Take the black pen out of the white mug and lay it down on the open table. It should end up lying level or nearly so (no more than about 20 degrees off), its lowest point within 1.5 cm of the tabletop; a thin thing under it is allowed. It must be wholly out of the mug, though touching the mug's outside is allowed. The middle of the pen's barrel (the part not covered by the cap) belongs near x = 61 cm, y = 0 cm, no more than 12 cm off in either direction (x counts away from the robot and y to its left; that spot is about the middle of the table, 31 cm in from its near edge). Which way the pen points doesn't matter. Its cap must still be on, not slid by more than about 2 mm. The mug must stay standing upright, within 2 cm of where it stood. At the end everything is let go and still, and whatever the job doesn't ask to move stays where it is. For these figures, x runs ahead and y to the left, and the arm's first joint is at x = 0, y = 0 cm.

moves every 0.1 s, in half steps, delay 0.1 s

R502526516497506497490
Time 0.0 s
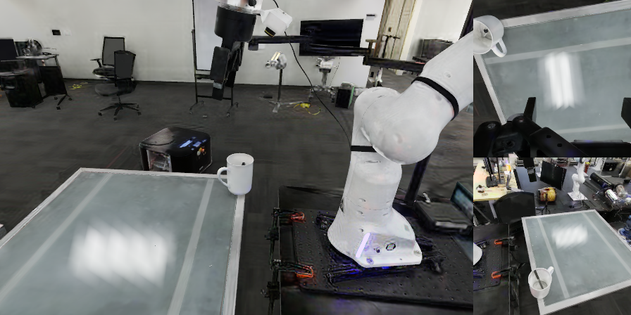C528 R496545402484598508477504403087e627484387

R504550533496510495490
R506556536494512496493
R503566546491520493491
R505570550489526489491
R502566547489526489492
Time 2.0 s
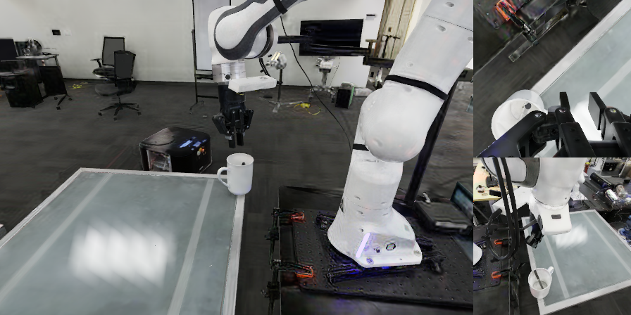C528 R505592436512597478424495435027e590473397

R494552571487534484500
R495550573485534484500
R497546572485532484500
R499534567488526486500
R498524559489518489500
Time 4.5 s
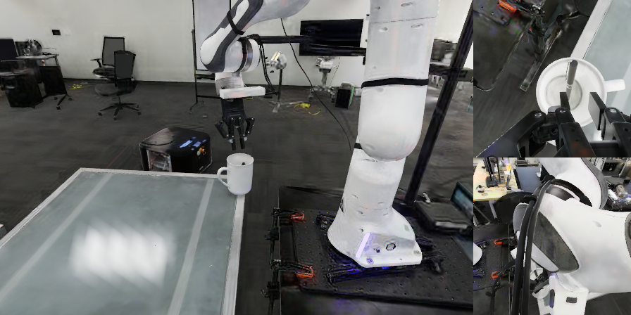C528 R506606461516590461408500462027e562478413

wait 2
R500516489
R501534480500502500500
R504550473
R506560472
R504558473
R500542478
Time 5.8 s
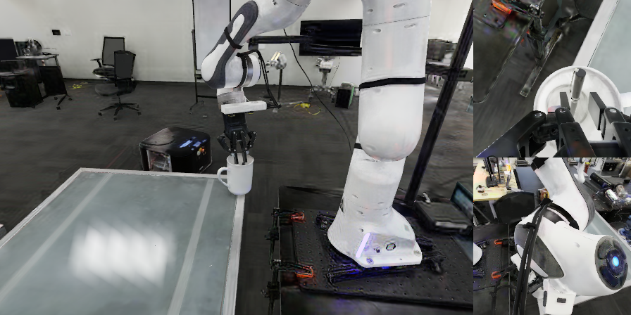C528 R508617457517590459407501463027e558480415

R500526485
R500526485
R499520487
R498516490
R496512491
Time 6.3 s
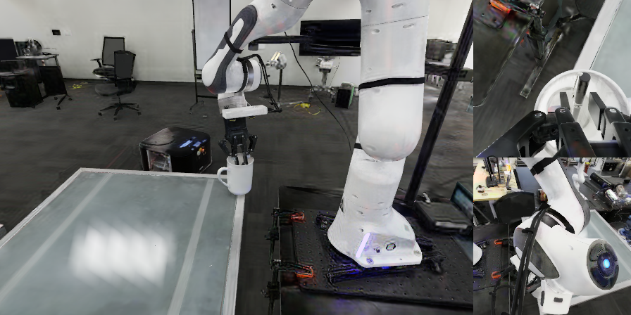C528 R509620456517590459407501463027e557480415

R496508491504498505500
R496508491
R496508491
R498506490
R499500492
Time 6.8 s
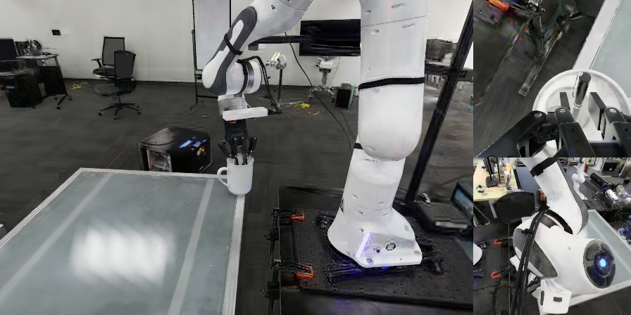C528 R509621455516590460407500463027e557480415

R500496496
R501494497
R500492500
R500494500
R500496500
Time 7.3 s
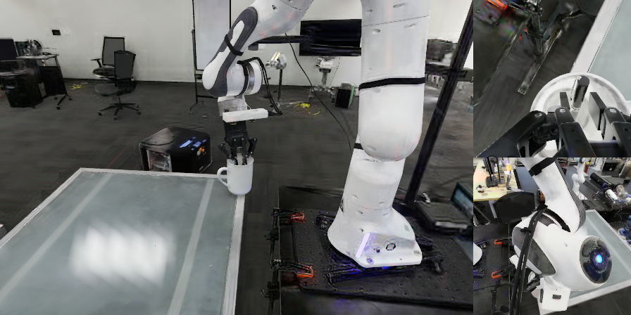C528 R509621455516591461407500462027e557480414

hold
hold
R503502501499500498472
R503502501499500498472
R501500502499500498475
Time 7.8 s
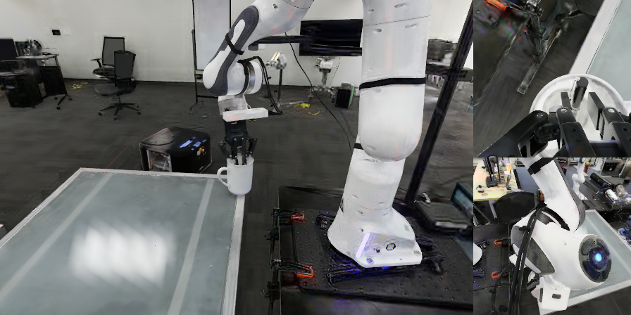C528 R509621454515591461407499462020e558480414

R501500502499500498484
R501500502499500498490
R501500502499500498490
R501500502499500498490
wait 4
R503470497504500499490
R504442494507500501490
R510412481520502507490
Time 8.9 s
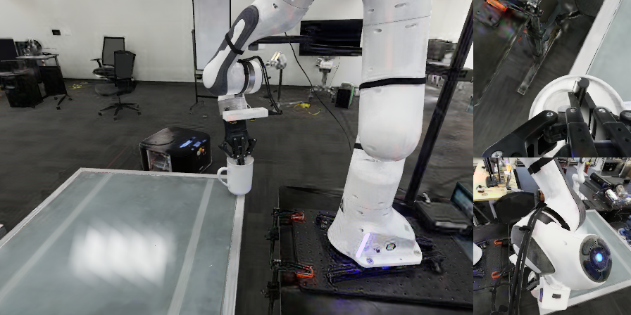C528 R509620454516591461407500462010e562479412

R514390466533502513490
R521386446542502518490
R526390429548500522490
R530404419549500526490
R534416418549500526490
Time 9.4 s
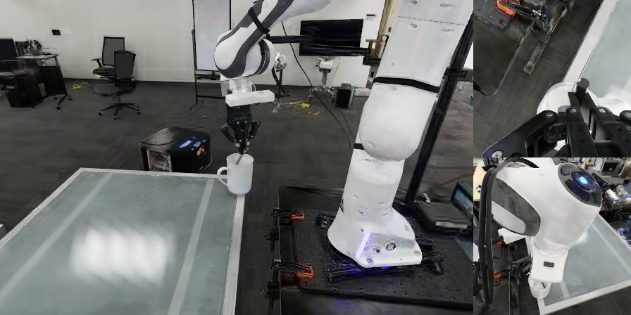C528 R510603451512597478408503462010e580473402

R527444438537502522490
R521470461524502516490
R513490484513502512490
R507502497507502508490
R501506504507500506490
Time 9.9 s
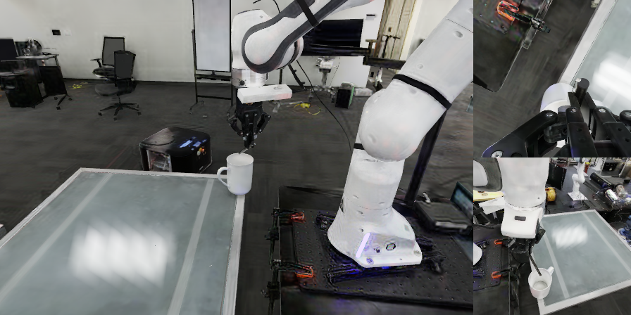C528 R514594441503600494407501463010e604474390

R500504504506500504490
R501502502505500502490
hold
hold
hold
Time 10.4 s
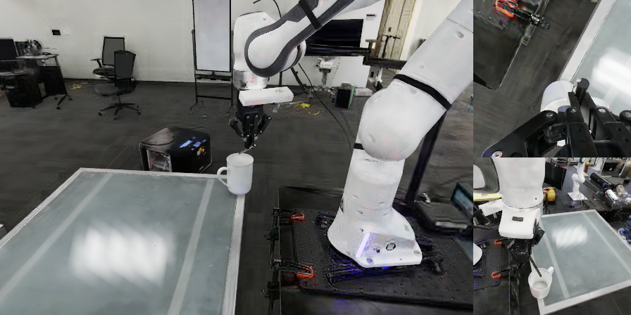C528 R514594441502600496407500463010e605475389

hold
hold
R474502484503500501490
R450504466505500502490
R441504461
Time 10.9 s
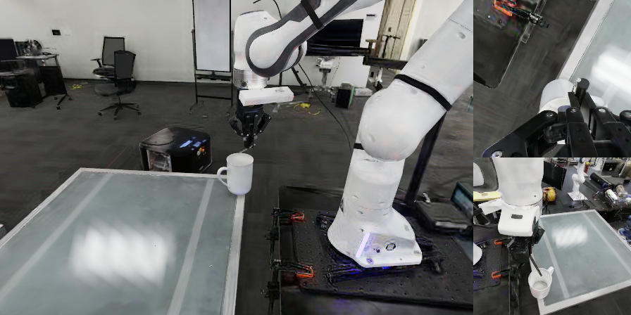C528 R512594441501600499407500463010e605475388

R428510449507500501490
R420516446508500503490
R410520441510500503490
R407524440510500503490
R406526443510500503490
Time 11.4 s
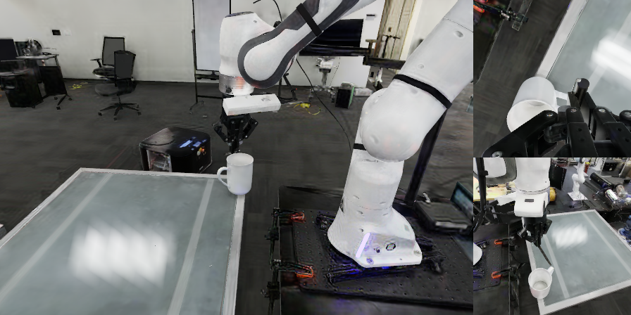C528 R501594432497600506407500463010e601474388

R405528445512500502490
R403532446512500502490
R403534446512500502490
R402538444510500503490
R402542444510500503490
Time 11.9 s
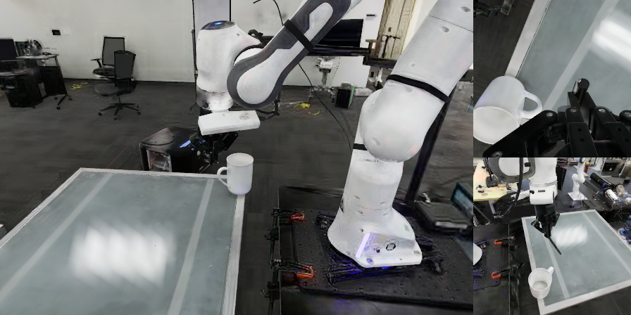C528 R487597422493598517407499463010e590473389

R403546446510500503490
R403548446512500502490
R404552448512500502490
R403556451510502503490
R403560451510502503490
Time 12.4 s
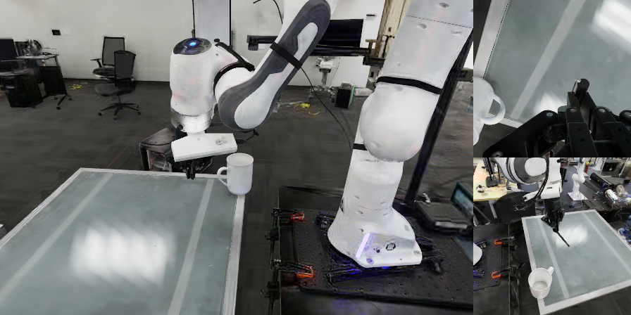C528 R471604411488595528408500462010e574473392

R405566452510502503490
R407570451509502501490
R409572450511502500490
R412576453513504499490
R415580454515504500490
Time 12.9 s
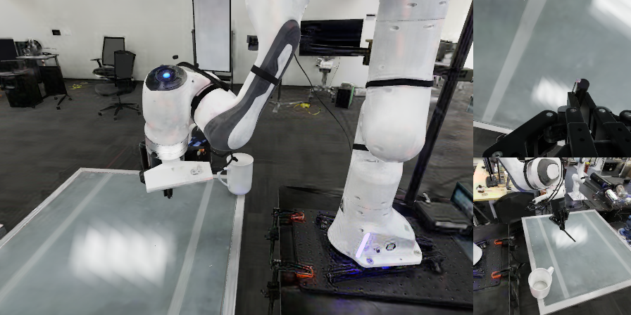C528 R457612403483592535408498462010e556478396

R418584457515504500490
R422592462515504500490
R427598469514504499490
R435598477514504499490
R447580487512502497490
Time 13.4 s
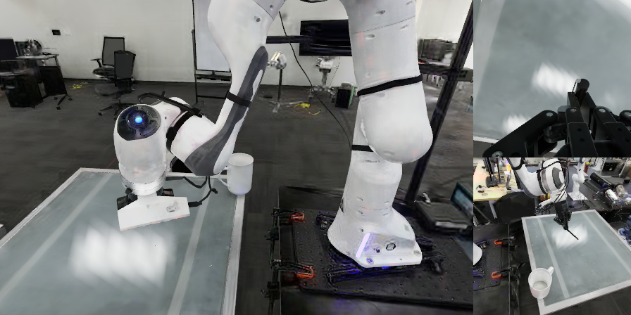C528 R447623395481589541408498462010e541485396

R459576495509502496490
R468568500507502497490
R474562504507502497490
R478558504507502495490
R480552504505502496490
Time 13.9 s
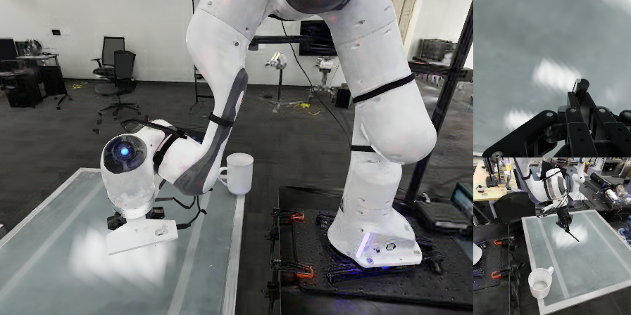C528 R441633392480588543407498462010e531493396

R482548503505502496490
R484544504506502498490
R487542505507502497490
R489542504507500497490
R489542504507500495490
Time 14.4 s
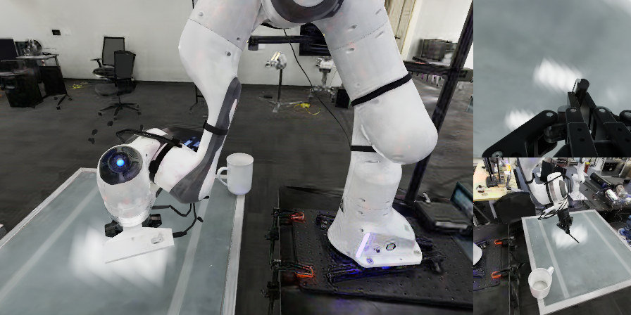C528 R439638391480588543407498463010e527496395

R491536506505500496490
R492532507505502496490
R493526509506502498490
R495524509506500498490
R495524509507500495490
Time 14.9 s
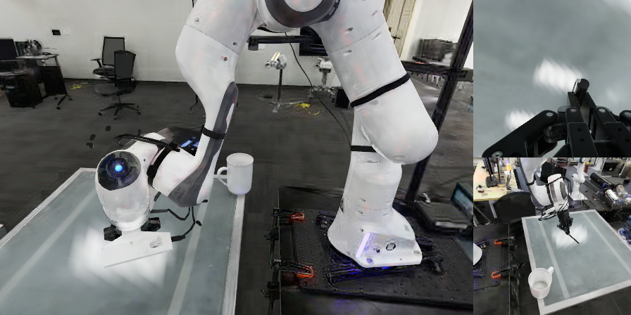C528 R438639391481588543407498463010e525498395

R497524508507500495490
R497522508505500496490
R498516505
R499508503
hold
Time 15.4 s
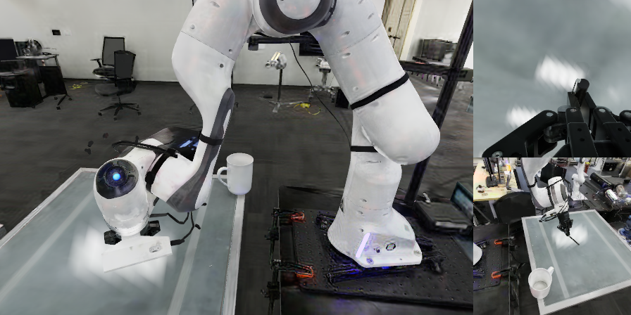C528 R438643392482587545407500463010e524500394

hold
R503496501
R503496501
R503496501
R503496501
R503496501
R503496501
R503496501
R503496501
R503496501
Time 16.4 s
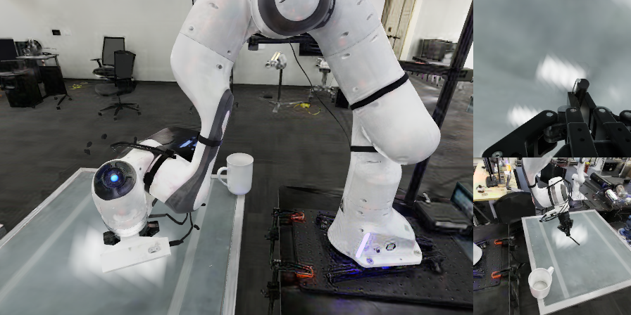C528 R438643392482587546407500463010e523500394

R503496501
R503496501
R503498501
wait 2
R504498500500500500516
R504500500500500500516
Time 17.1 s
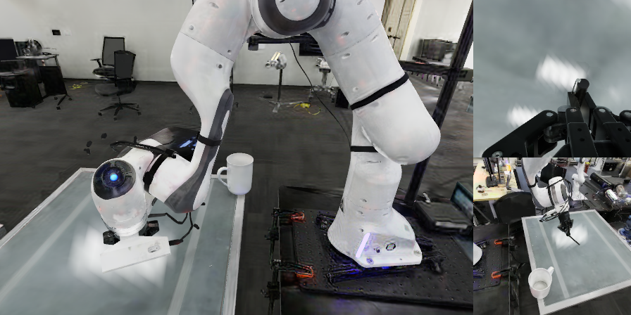C528 R437642392482587545407500463010e523500394

R504500500500500500516
R504500500500500500507
hold
hold
hold
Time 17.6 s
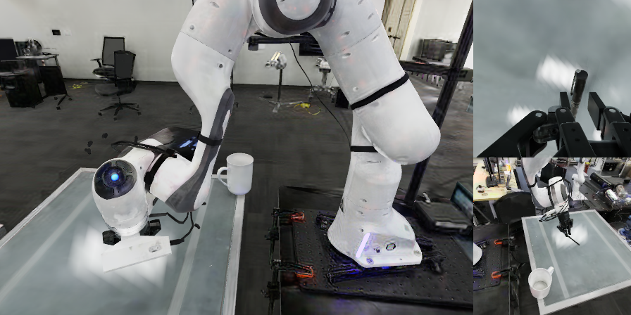C528 R438642392482587546407501463026e524500394

hold
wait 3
R500468494500500500536
R502438488500500500536
R506394483500500500540
R513360478500500500540
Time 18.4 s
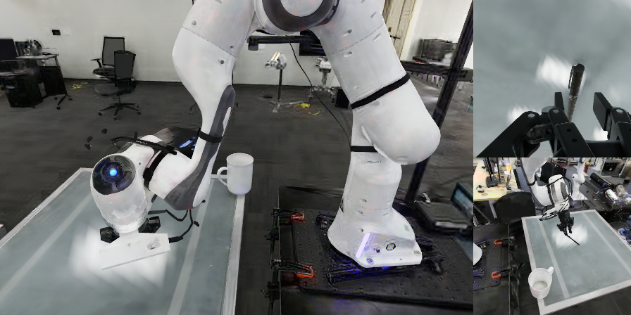C528 R437638391482587545407500463041e526498393

R517388483502500499540
R518428491501500497533
R518472497501500497524
R513500499499500496516
R508510499499500496507
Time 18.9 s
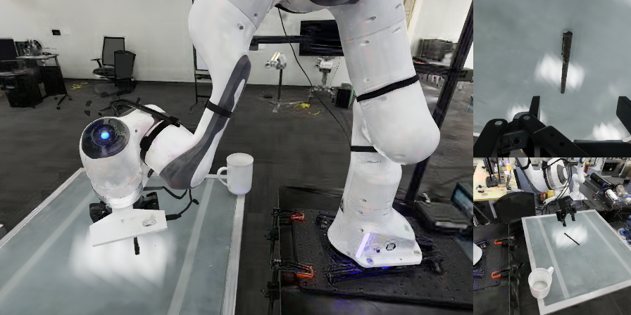C528 R439622389481587546407499463088e535489392

R503508497
R500506494
R497504493
R496504495
R495504498
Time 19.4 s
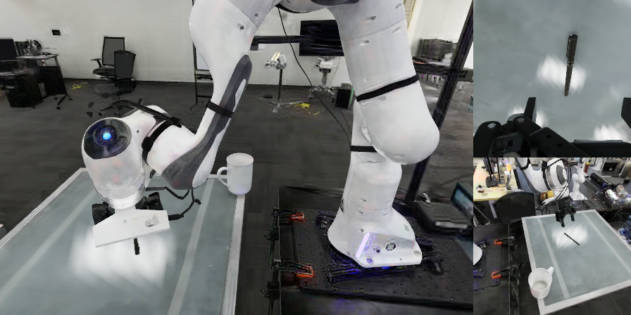C528 R440622389482587546407500463087e535489392

R496504500
R496502500
R496502500
R493500499
R494500500
R496500500
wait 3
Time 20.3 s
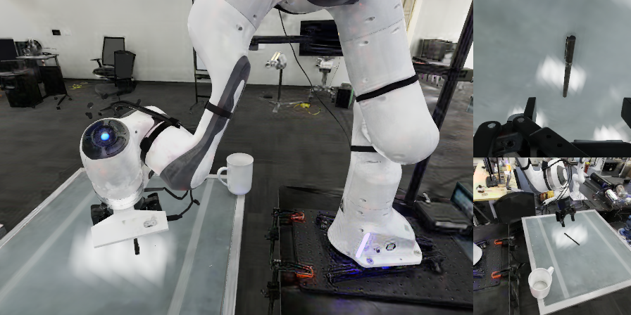C528 R439623389482587545407500463087e535489393

hold
hold
hold
hold
hold
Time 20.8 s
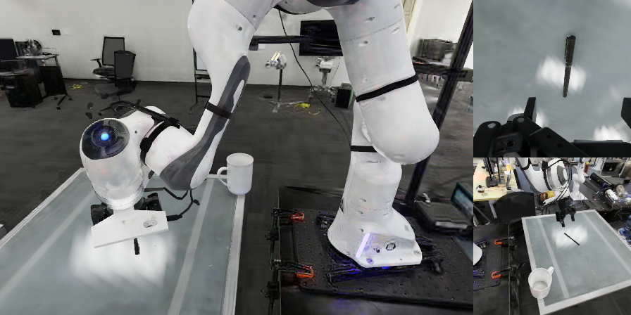C528 R439623389482587545407500463087e535490393

hold
hold
hold
hold
hold
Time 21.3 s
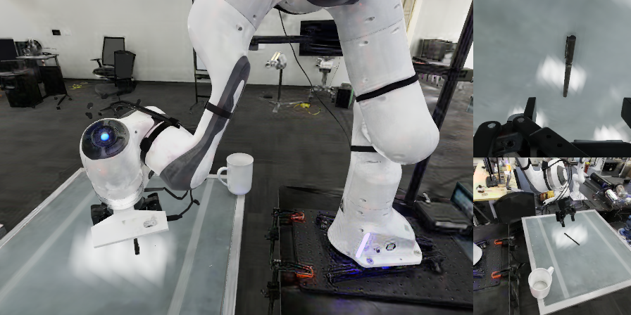C528 R439623389482587545407500463087e535490393

done
